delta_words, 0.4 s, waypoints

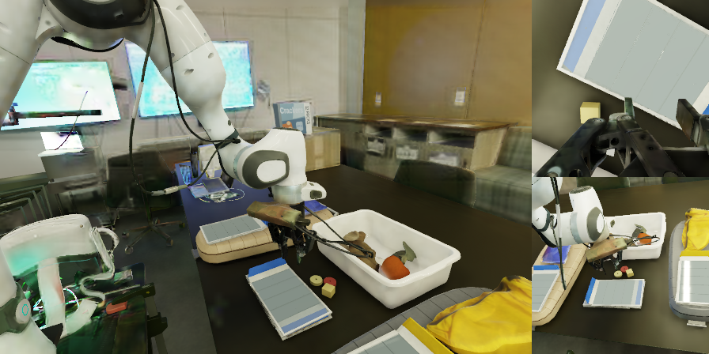R 44 421 614, 0 100 -2, -78 1 62, 45. Camera 546, -2 29 96, 100 7 0

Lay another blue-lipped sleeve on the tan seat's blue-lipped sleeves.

R left 66 down 29 away 75 tipaway 1 cw 18 open 1
